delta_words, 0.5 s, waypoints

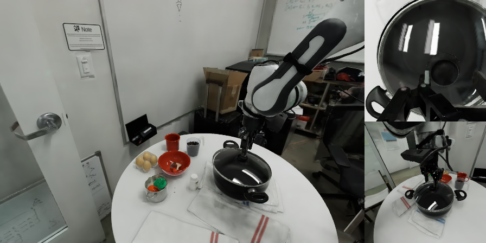R 267 437 588, -1 100 -3, -61 -3 -79, 62. Camera 631, 0 46 89, 100 -1 0

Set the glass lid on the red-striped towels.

R left 4 down 41 away 9 tipaway 1 tipleft 2 open 11
